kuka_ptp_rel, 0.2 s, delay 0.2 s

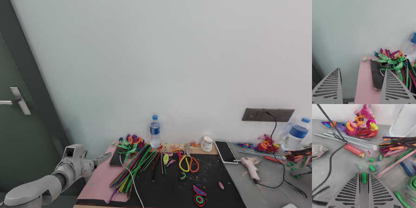R joints -61 -68 23 -77 20 -60 53, 437 -671 34, 42 2 -91, 5 -100 1, 24. L joints 82 11 -22 -145 -16 53 -13, 500 320 96, 88 -8 -47, -9 -100 0, 119. Base. Camera 42 27 615, 89 0 -46, 0 -100 0

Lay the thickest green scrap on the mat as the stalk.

R: PTP_REL {A1 0.09, A2 0.12, A3 -0.11, A4 0.06, A5 0.00, A6 0.07, A7 -0.11}
R: GRIP(24.1)
L: GRIP(118.5)
